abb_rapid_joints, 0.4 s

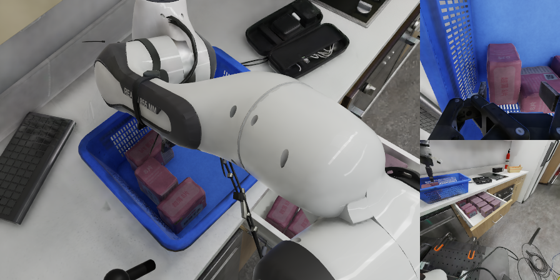R joints 12 32 21 -85 4 112 -107, 572 372 113, -19 18 -97, -71 -70 1, 74. Camera 146 204 851, 49 5 -87, 3 -100 -4
MoveAbsJ [12.0,32.5,20.8,-85.3,4.2,112.4,-106.6], vmax, fine, tool0;
g_MoveTo 74.4;

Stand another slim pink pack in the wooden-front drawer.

MoveAbsJ [12.5,34.6,20.8,-82.9,3.9,112.2,-107.4], vmax, fine, tool0;
g_MoveTo 73.9;
